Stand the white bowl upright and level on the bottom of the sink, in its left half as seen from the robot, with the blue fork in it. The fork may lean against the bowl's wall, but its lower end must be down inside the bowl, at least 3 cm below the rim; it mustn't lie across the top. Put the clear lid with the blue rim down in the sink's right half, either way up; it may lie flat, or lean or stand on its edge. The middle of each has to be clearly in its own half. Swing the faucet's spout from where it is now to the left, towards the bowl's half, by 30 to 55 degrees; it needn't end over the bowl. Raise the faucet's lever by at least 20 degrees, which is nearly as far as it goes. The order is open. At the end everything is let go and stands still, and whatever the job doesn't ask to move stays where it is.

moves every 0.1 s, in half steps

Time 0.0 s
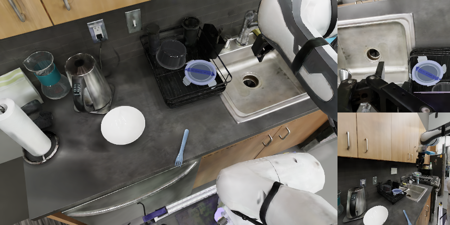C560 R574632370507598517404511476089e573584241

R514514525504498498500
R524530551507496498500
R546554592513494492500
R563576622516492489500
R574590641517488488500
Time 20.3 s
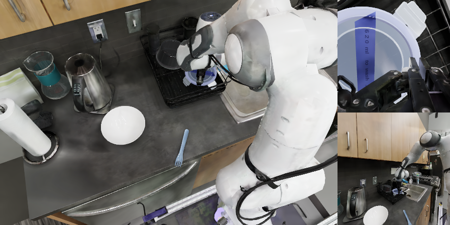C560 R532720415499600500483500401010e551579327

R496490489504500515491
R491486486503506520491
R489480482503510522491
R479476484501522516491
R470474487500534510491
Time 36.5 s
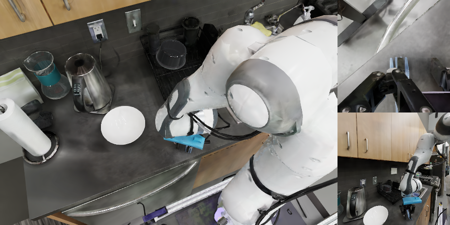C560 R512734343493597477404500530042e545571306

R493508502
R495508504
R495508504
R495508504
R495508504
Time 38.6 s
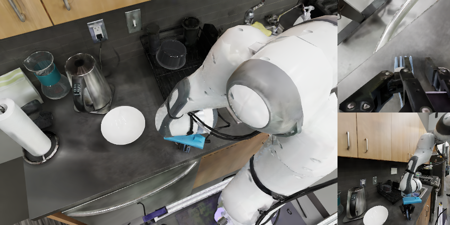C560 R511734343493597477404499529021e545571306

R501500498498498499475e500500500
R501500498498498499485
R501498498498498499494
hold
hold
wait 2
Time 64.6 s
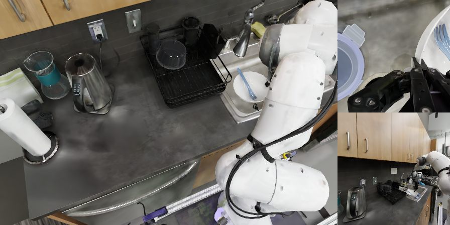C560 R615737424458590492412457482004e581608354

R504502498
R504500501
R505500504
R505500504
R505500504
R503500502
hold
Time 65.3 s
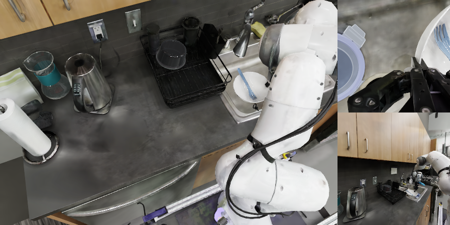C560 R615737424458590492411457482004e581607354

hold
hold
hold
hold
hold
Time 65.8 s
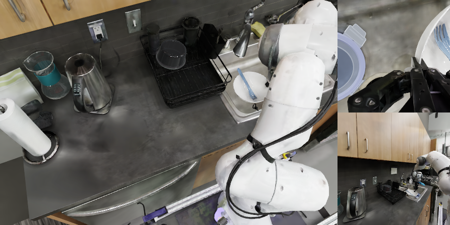C560 R615737424459591492411458482004e581608354

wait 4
R500524500
R500546500
R502566501
R500582503
R501576506
R501564508
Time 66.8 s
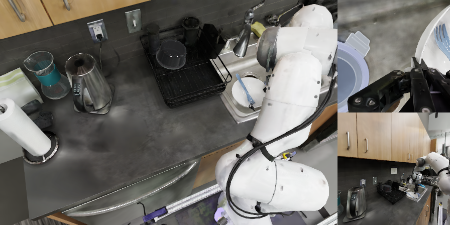C560 R615746422459591491411458483004e581611356

R502550514
R504540518
R504538521
R504538521
R504532518
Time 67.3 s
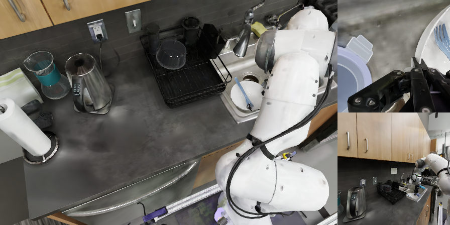C560 R615752422460591491411459483004e581615358

R504526518
R504520518
R504516518
R504514518502500504532
R505514516502500504532
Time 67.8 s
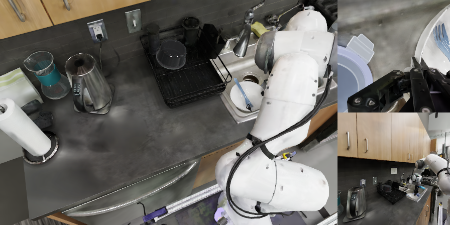C560 R615753423460591492411459482009e582616358

R505514514500500503531
R504514505500498503521
R498514499499498502512
R496510495
R496504495
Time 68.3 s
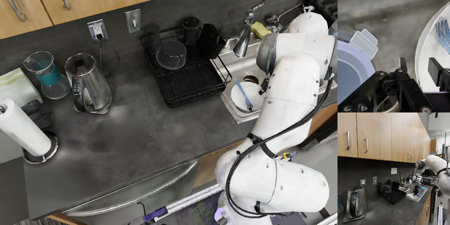C560 R616755425458591492411458482036e584618359

hold
R500496497
R501496498
R500496497
R501496496
R501496496
R501496496
R501496496
R501496496
R501496496
R501496496
R501496496
R500498497
R498498496
R498500496
R498500496
R498500496
R499500494
R500500497
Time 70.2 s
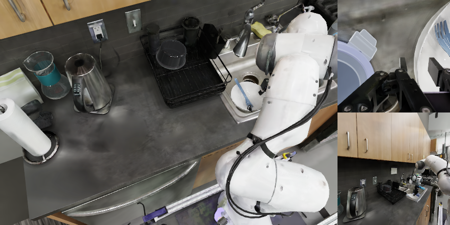C560 R615755424458591492411458482036e583618359

hold
hold
hold
R510478503
R521456506
R531428506501502498500
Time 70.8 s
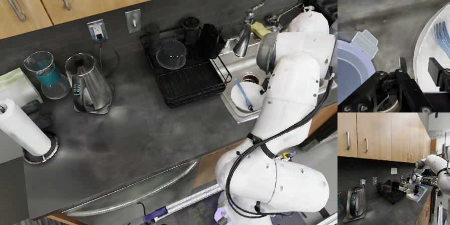C560 R617752424459591492411458481036e583616358

R537410508501504498500
R536396499504510491510
R533392492506516485510
R527382478509524474522
R523374470514530465514
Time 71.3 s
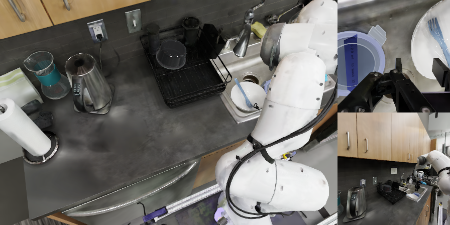C560 R626733424467594498407467485051e580604351

R518368463517536458526
R512362457520536457517
R508366456520536460525
R508372456520534463519
R506398465517528470515
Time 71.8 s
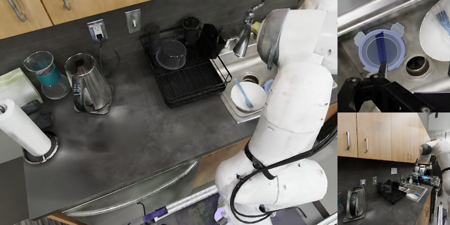C560 R631709418494599511400494501084e569584334

R505420474515524476506
R502452487511516486505
R504474498507510490500
R507486508506508495500
R513490512505506494500
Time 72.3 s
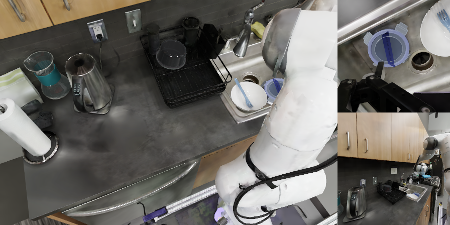C560 R630702413500599515400499507089e567577324

R514490515505506494500
R514490518505506494500
R511490516504504495500
R507494510
R505496506
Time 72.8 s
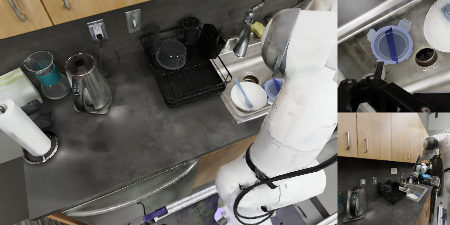C560 R631701415503598517400502510089e567577324

R505496504
R503498502
R503498502
hold
hold
hold
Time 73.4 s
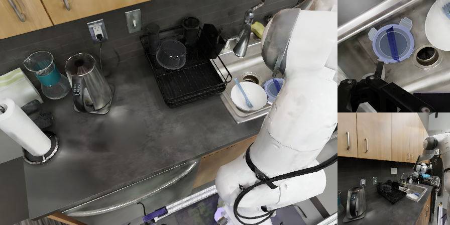C560 R631701415504598518401502510089e567577324

hold
hold
hold
hold
hold
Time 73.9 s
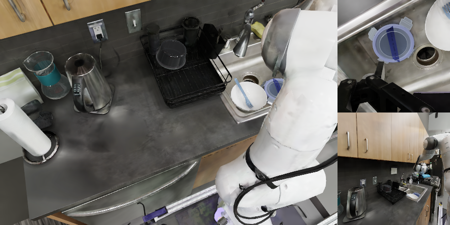C560 R631701416504598518401502510089e567577324

hold
hold
hold
hold
hold
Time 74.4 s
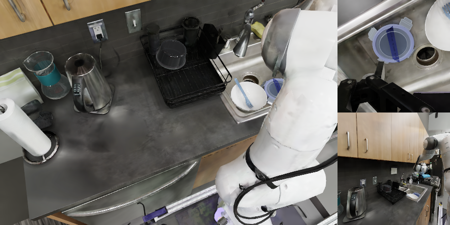C560 R631701415504598518400502510089e567577324

done
